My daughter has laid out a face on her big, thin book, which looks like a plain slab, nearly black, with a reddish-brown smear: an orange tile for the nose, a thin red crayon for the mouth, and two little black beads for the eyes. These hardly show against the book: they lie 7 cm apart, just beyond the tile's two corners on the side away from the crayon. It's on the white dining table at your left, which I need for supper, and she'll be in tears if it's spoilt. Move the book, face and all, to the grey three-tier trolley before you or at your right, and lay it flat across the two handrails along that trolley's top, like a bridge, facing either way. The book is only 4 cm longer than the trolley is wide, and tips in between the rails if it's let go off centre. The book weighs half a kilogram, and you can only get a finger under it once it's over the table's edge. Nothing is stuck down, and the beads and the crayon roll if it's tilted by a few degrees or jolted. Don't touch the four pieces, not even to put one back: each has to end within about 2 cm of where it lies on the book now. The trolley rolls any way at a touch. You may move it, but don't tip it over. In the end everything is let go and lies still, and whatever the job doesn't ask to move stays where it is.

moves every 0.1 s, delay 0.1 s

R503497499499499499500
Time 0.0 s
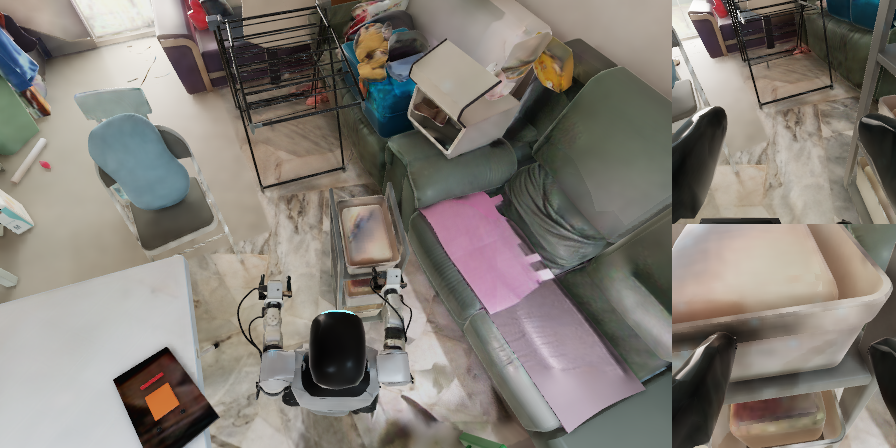C557 R545801397495535593599510502072e542775310 L448794386497518598599513501073e456774297

R506494497499498499500
R514486495498495497500
R521480494497494496500
R530474496496494495500
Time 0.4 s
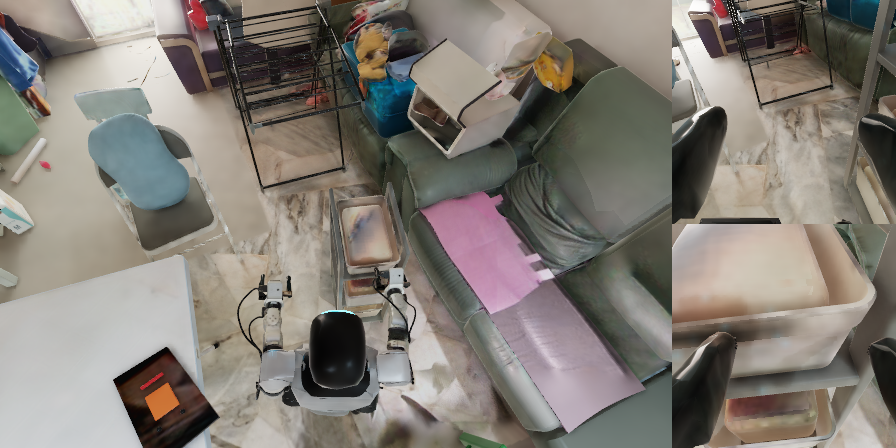C557 R549797396492537592600506506072e546774309 L448794386497518598599513501073e456774297

R534472497496494496500
R534474500496496497500
R532476502497498498500
R524483503497499499500
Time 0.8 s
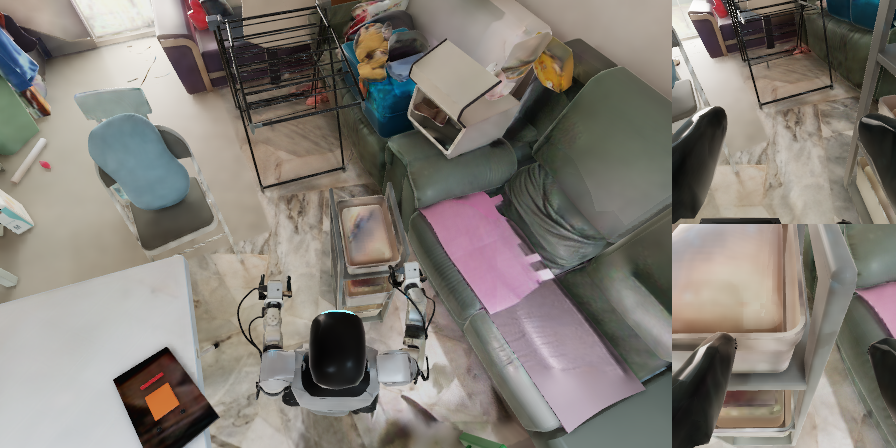C557 R560788396488542590599501512072e555770311 L448794386497518598599513501073e456774297

R519488502
R511496500
R507498499
R505498500
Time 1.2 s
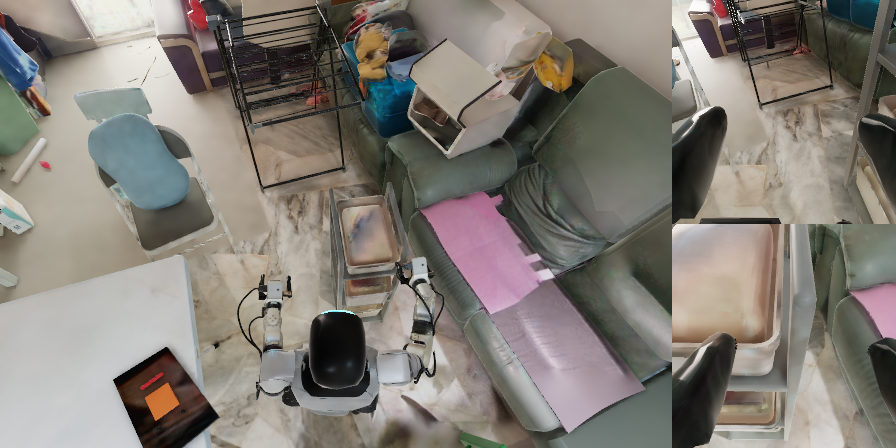C557 R564786396488544589599500514072e558768312 L448794386497518598599513501073e456774297

R505498500
R505498500
R505497500
R503498500
R502498500
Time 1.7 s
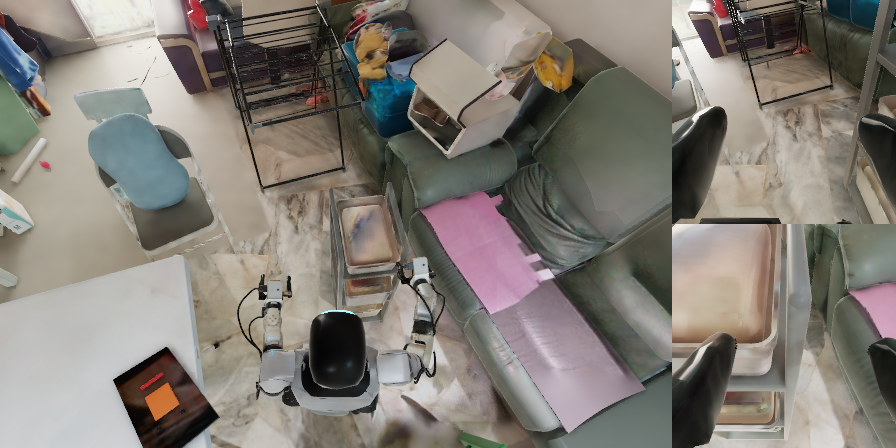C557 R565786396488544589599501513072e558768312 L448794386497518598599513501073e456774297

hold
hold
hold
hold
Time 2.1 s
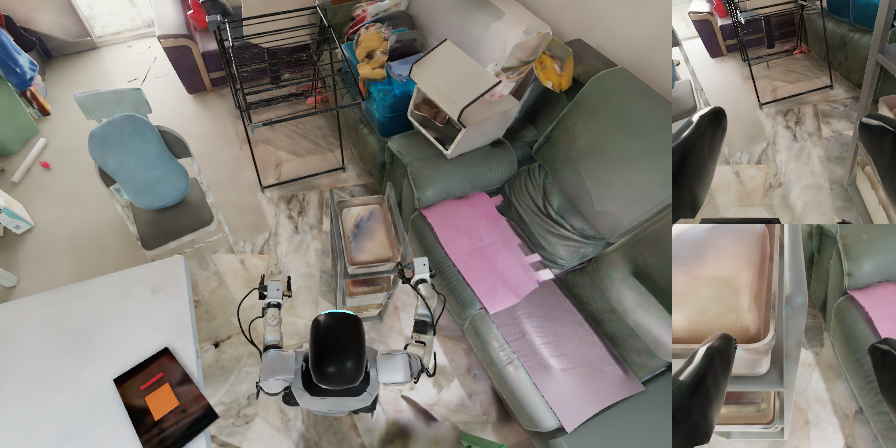C557 R565785397488544589599501513072e558767313 L448794386497518598599513501073e456774297

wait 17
R500501502
R499502505
R499506511500500500491
R498510515499500499491
R497514520498500499485
R496516523498500499490
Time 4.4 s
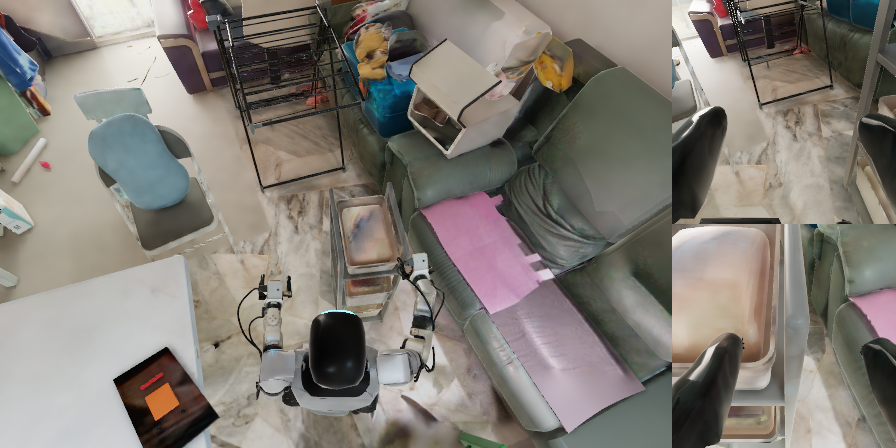C557 R564785402488542590599501513060e557766318 L448794386497518598599513501073e456774297

R497517522498500500488
R497517518498499500492
R497514512498499499493
R497512508
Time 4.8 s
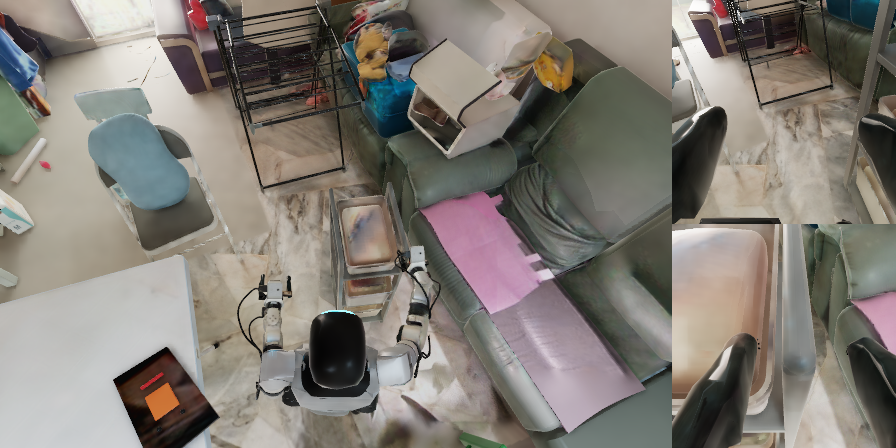C557 R563789410488543590599502512047e555762326 L448794386497518598599513501073e456774297

R497508504498499499460
R497505502499499499460
R496503500499499499468
R498502500499500499484
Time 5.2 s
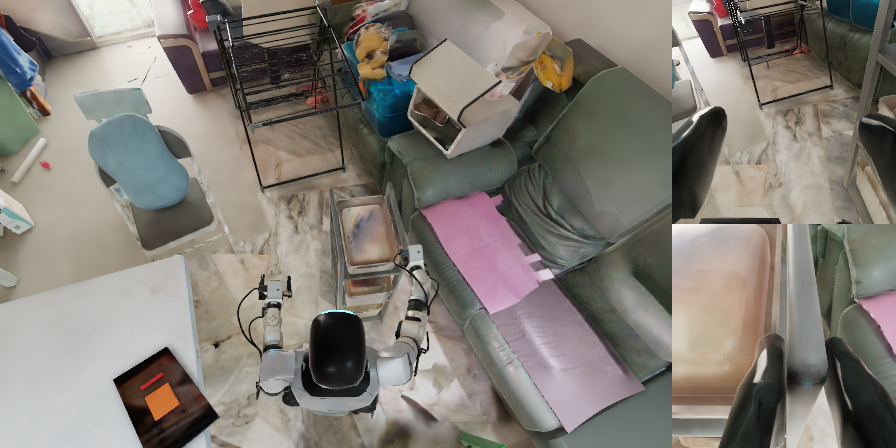C557 R563790410487543589599501513017e554761327 L448794386497518598599513501073e456774297

R498502500499500499484
R498503500499500499484
R498503500
R498502500
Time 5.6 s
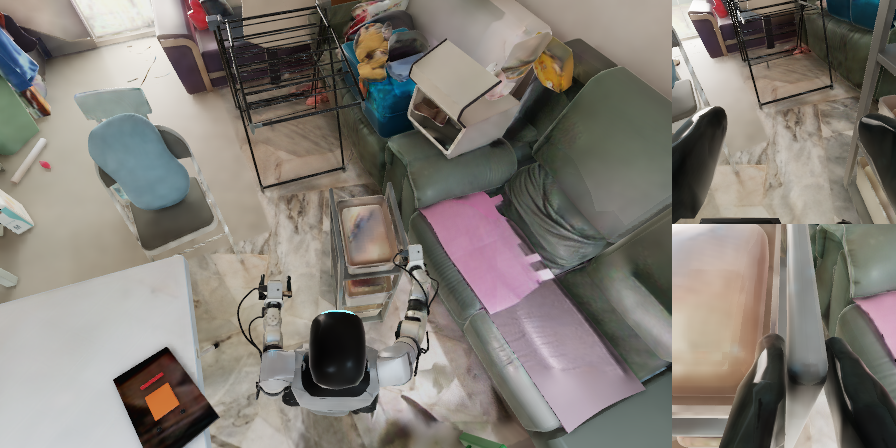C557 R563790411488543589599500513016e554761327 L448794386497518598599513501073e456774297

R498502500
R498502500
R498502500
R499502499
R499502499
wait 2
R498501498
R497501497
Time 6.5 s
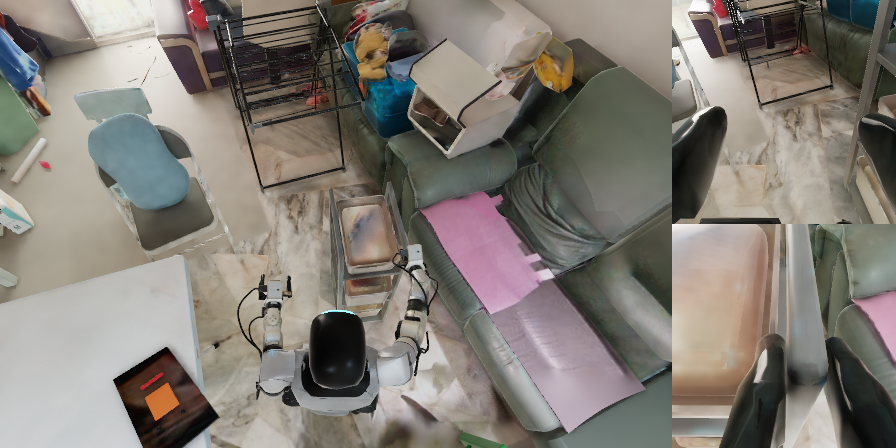C557 R563790411488544589599500513016e554762327 L448794386497518598599513501073e456774297

R493501495500501501490
R491501493500502501490
R487501491500502501490
R484501489500503501490
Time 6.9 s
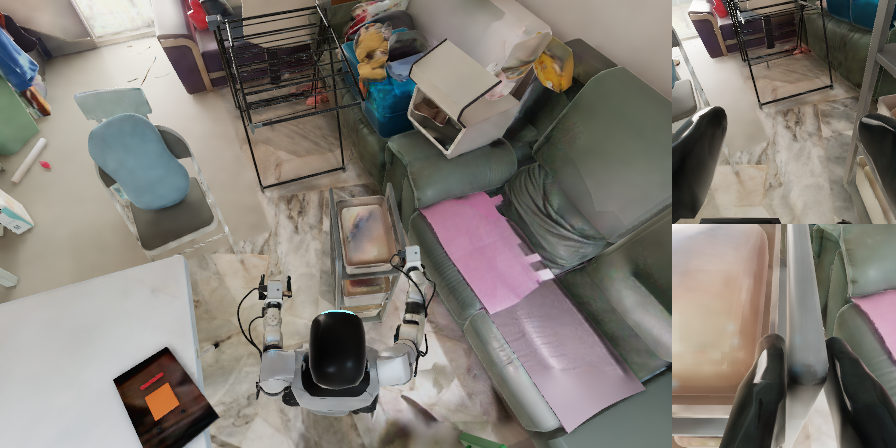C557 R560790409491543590599499510016e552765324 L448794386497518598599513501073e456774297

R479501486500503501490
R476500484499504501490
R472501482499504501490
R469500481499504501490
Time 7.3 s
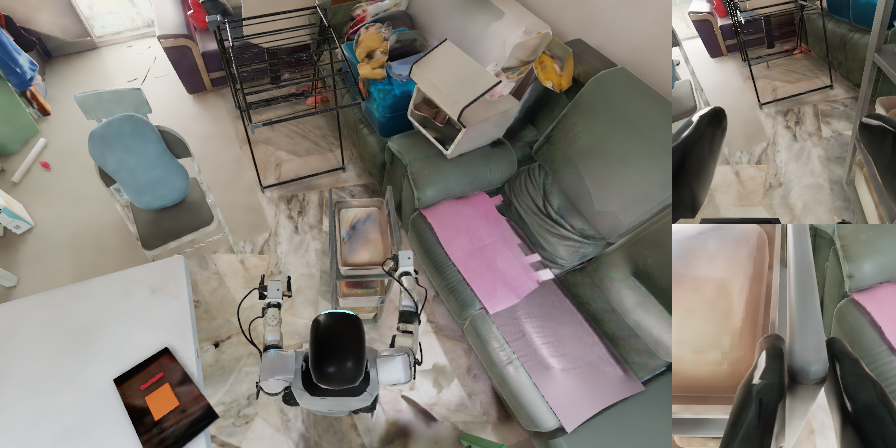C557 R554790404498543590600500503016e548770318 L448794386497518598599513501073e456774297

R468499481500504500490
R466499480500503500490
R468499481500503500490
R470499483500502500490
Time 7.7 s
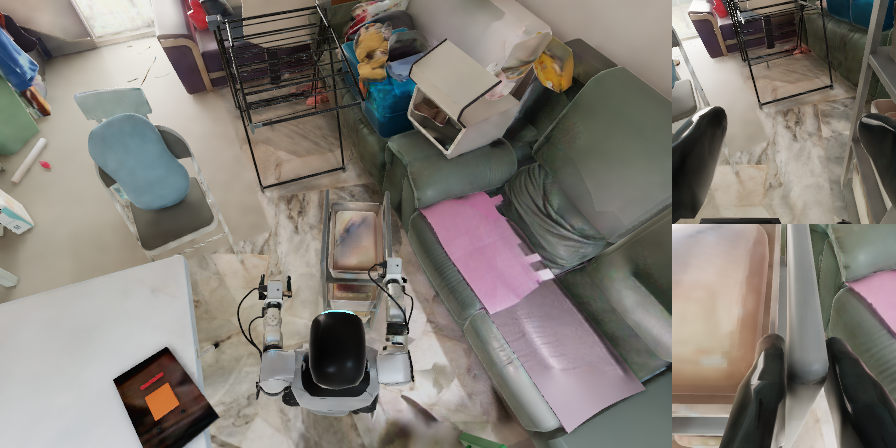C557 R545790397505544590600499495016e542774312 L448794386497518598599513501073e456774297

R474499485500502500490
R476499487
R480499489501501500490
R482498491
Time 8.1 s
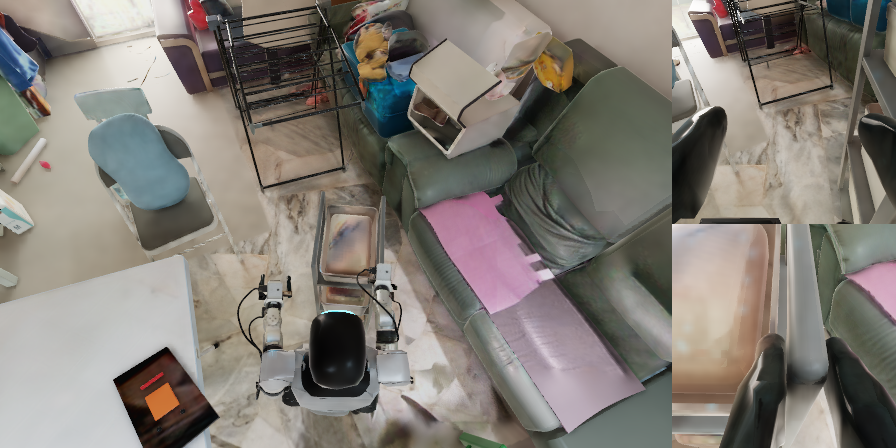C557 R538790392509544589600499491016e537776308 L448794386497518598599513501073e456774297

R486499494501500500490
R489499496
R491499498
R493499498
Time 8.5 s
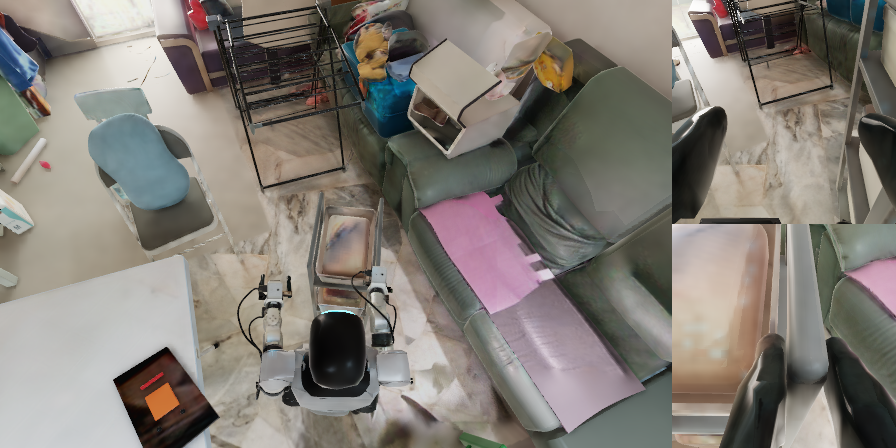C557 R536790391510544589599499489016e534776306 L448794386497518598599513501073e456774297

R494499499
R494499499
R494499499
R494499499
R495499499
R496499500
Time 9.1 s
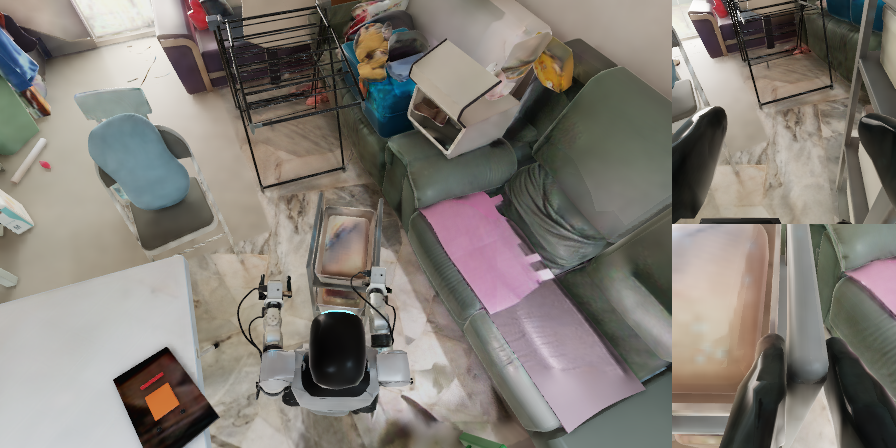C557 R535790390510544589599499489016e534776306 L448794386497518598599513501073e456774297

R497499500
R498499501
hold
hold
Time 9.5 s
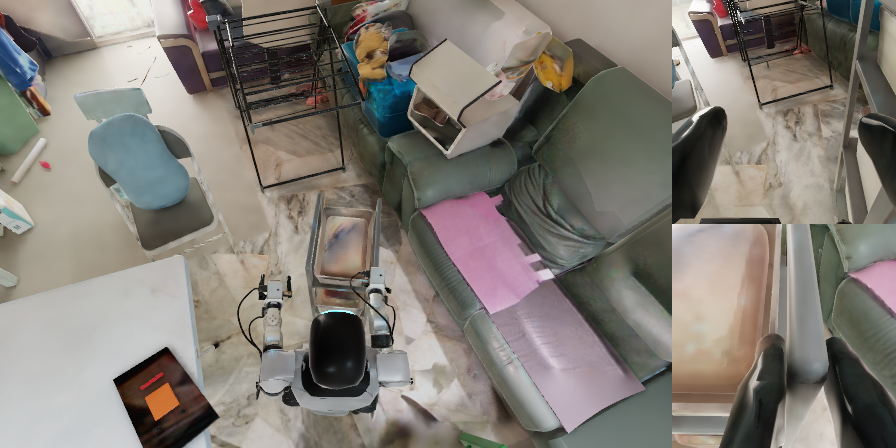C557 R534790390509544589600499490016e534776305 L448794386497518598599513501073e456774297

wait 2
R500499500500500500529
R500499500500500500529
R502499500500501499523
R506499500500503499506
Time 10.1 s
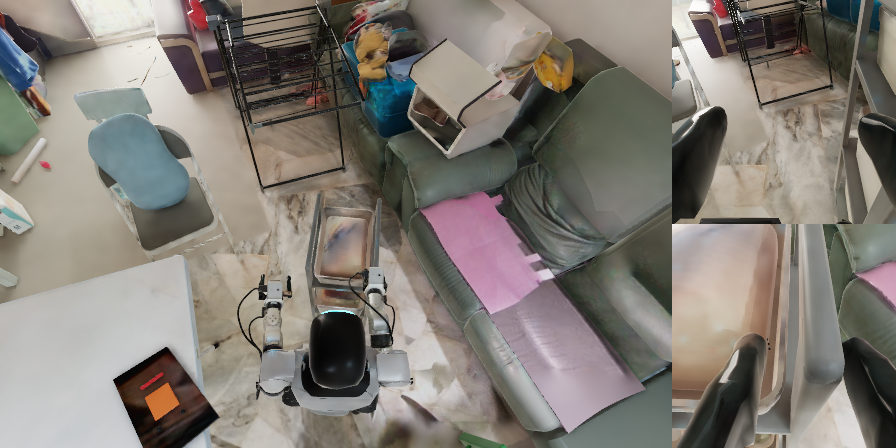C557 R533790390506544590600500493043e534776306 L448794386497518598599513501073e456774297

R505499500
R504500500
R502500500
R501499496
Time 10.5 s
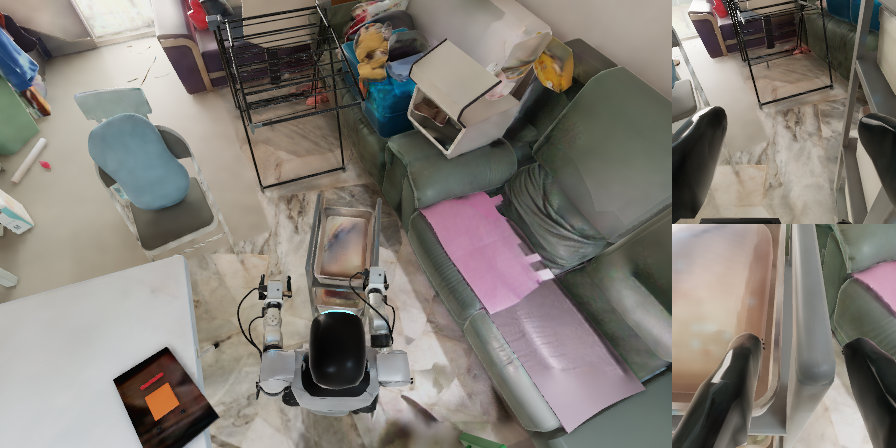C557 R534790390508544589600499491044e534776305 L448794386497518598599513501073e456774297

R500497493
R498494484
R496491477
R499487471
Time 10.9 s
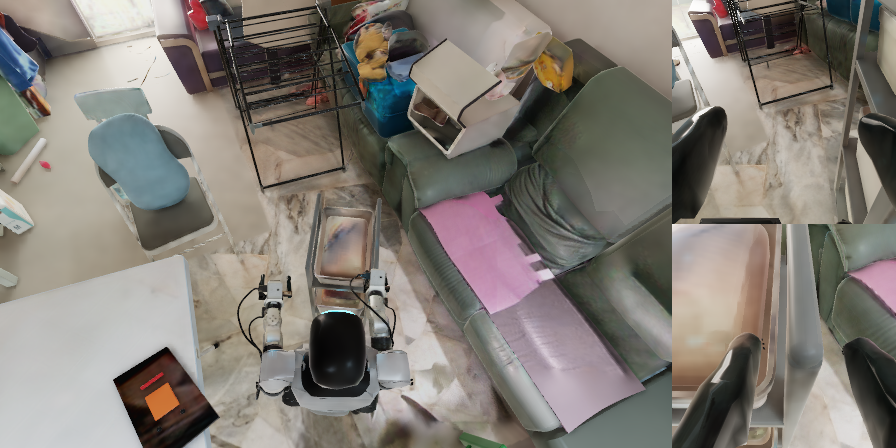C557 R534789385509544589600500491044e534776301 L448794386497518598599513501073e456774297

R504485469501500500500
R517486474503502500500
R529489479504504500500
R546492486504506499500
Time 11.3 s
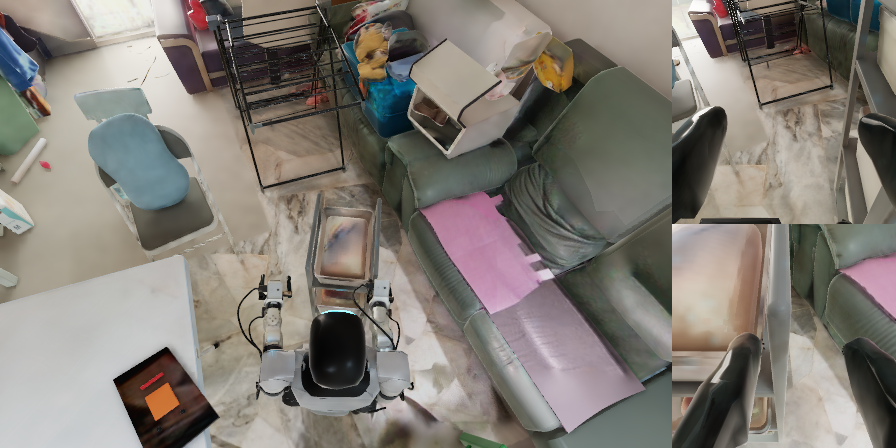C557 R539785376512543590599499488044e536776294 L448794386497518598599513501073e456774297

R556494490505507500500
R557495493505507499500
R553498494504507500500
R539501495502505500500
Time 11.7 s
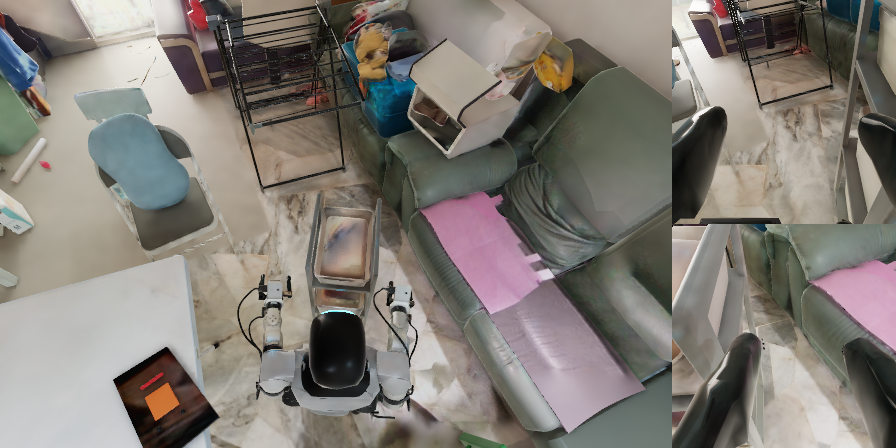C557 R557782374518537591598499481044e541776290 L448794386497518598599513501073e456774297

R530503495501505500500
R516503496
R509503497
R504503497
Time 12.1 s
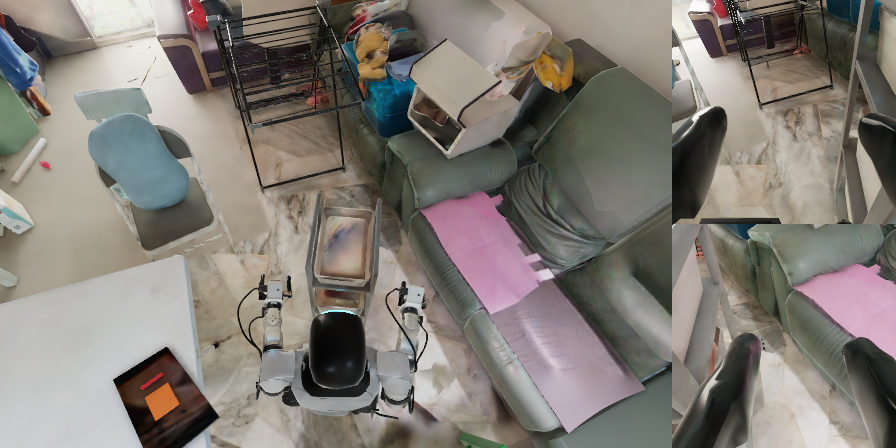C557 R563782374522535591597500477044e543775290 L448794386497518598599513501073e456774297

R504504497
R503503497
R503503498
R502503498
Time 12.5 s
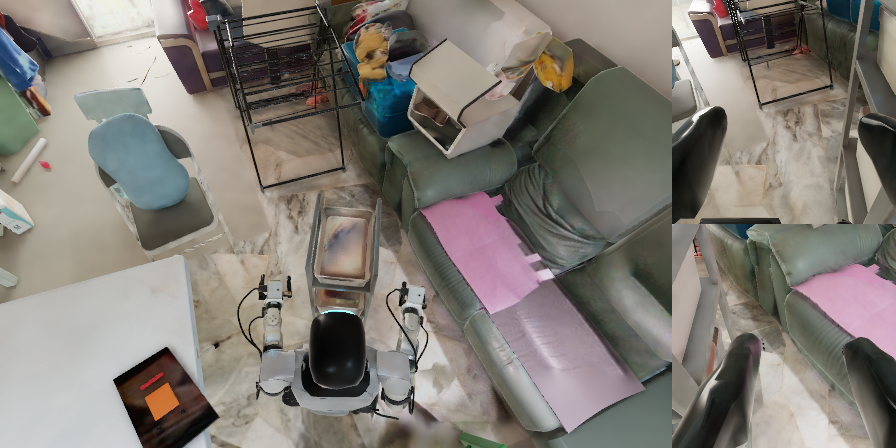C557 R564782373522535591597500477044e543775290 L448794386497518598599513501073e456774297

R502502499
hold
hold
hold
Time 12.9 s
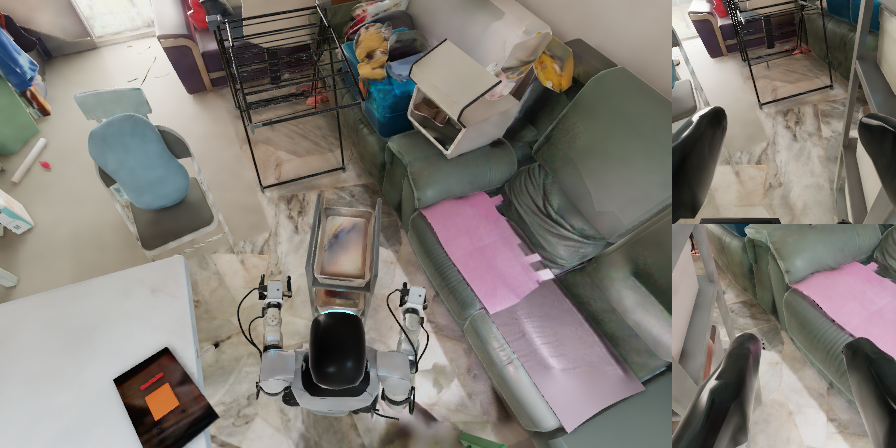C557 R564782373522536591597500476044e543775289 L448794386497518598599513501073e456774296

hold
L496500499500499498500
L493499498500499496500
L480497493499496489500
L469496489498493483500
L452493482495488476500
L441491476494484471500
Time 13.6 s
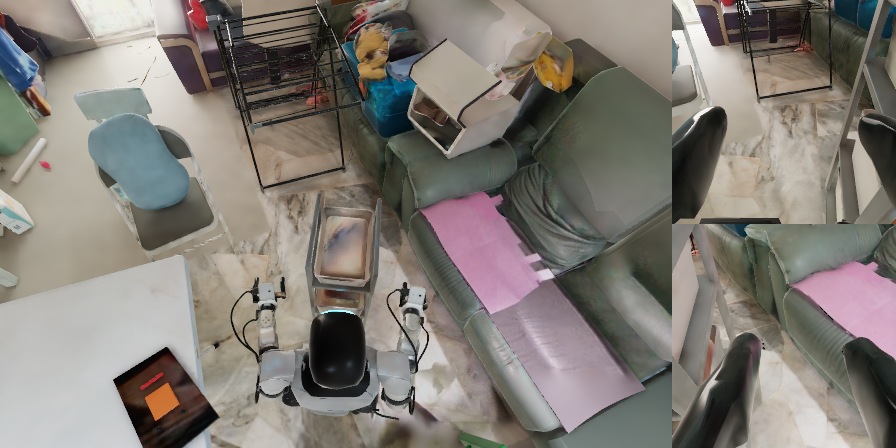C557 R564782373522536591597500476044e543775290 L439794382493521597600496508073e454774294

L434488466490477473494
L431487458487472476494
L442488448480470490493
L453489442474471501500
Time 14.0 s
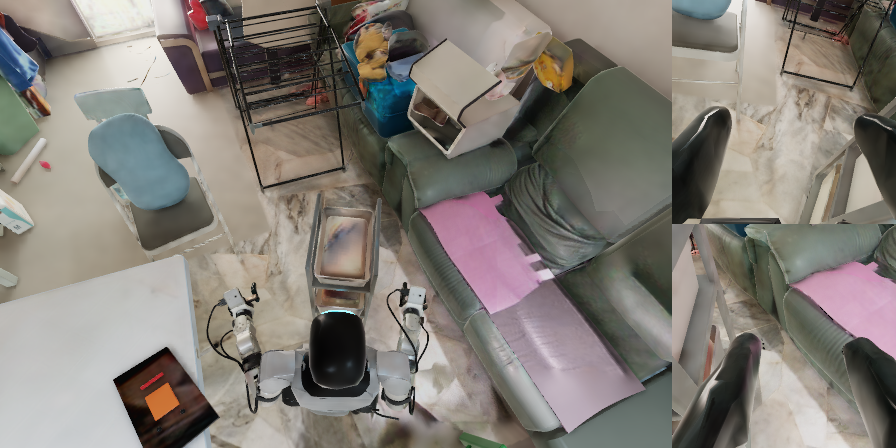C557 R564782373522536591597500476044e543775290 L416790369470540587587475541066e451773290

L472492439469477514495
L483494439466483521500
L494497440465490526495
L499499442465494528500
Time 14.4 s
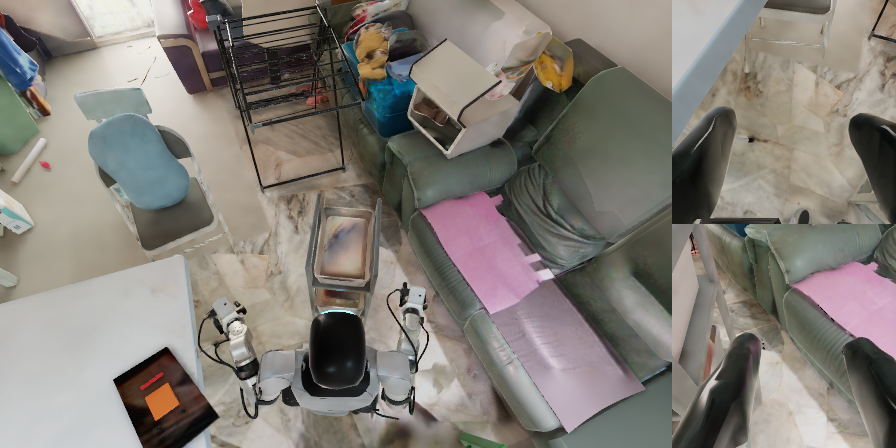C557 R564782373522536591597500476044e543775290 L410788349445559559578511562061e450771286

L501500443465497530500
L501501446466498531500
L500501449467498532500
L500502451468498533500
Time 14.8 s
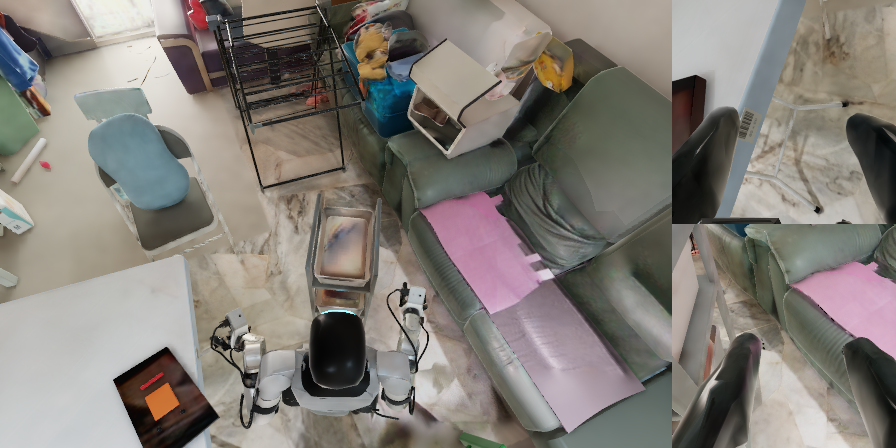C557 R564782373522536591597500476044e543775290 L411789329423555532563560548059e450769279

L498502453469497533494e501489479
L496503453469495534494
L494503458472493533495
L493504459474492532500
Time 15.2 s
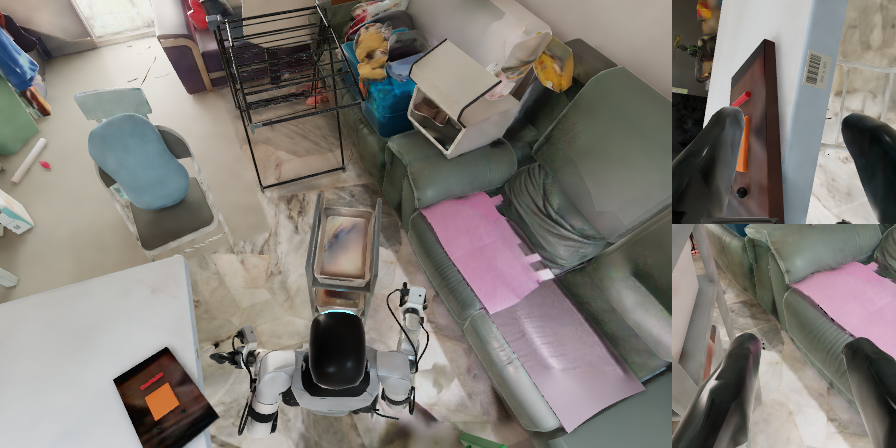C557 R564782373522536591597500476044e543775290 L411790314406531512533592522053e452766273

L492502466478493527500
L492501471482493523500
L494500480487495516500
L495499486491496511500e513503500
